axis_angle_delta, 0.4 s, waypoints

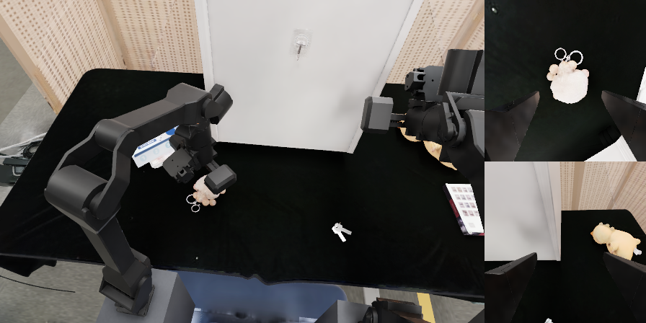R 354 -239 290, 78 3 -62, 5 -100 0, 86. L 281 159 87, 0 1 -100, 66 75 0, 82. Camera -123 -3 719, 59 10 -80, 16 -99 0

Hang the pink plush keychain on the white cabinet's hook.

right position: 0.0 0.0 0.0
left position: 0.8 -0.6 -5.3; rotation: 0.27 0.00 -0.96 0.8; gripper: 8.2
